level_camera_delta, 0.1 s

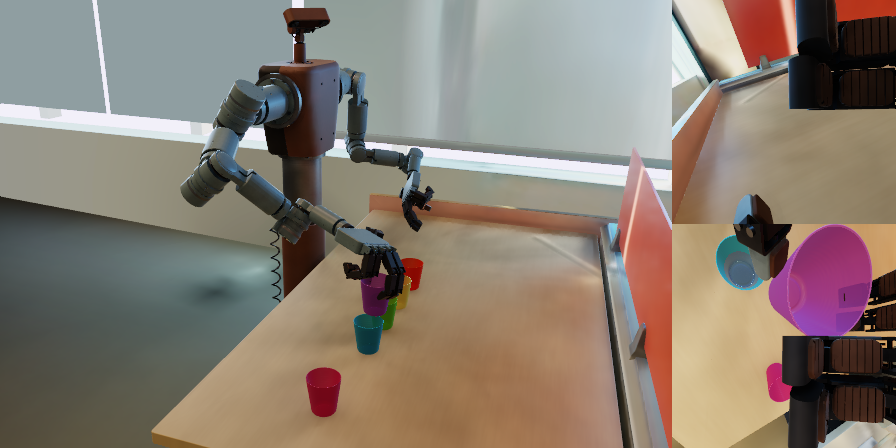R 94 629 1287, -16 99 -4, -33 -1 94, 64, tips -67 -65 112, -90 -144 119, -65 -152 116, -14 -82 62, 6 -92 53. L 360 755 2215, 89 46 -3, -9 11 -99, 146, tips -81 47 121, -118 210 87, -92 222 83, -12 83 61, 8 92 53. Base. Head -31 54. Camera 842, 0 34 94, 100 0 0

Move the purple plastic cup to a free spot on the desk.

R454489463499514499473t499500500i500500500m500500500r500500500 L500500500500500500499t501500500i500500500m500500500 B500500500 E500499
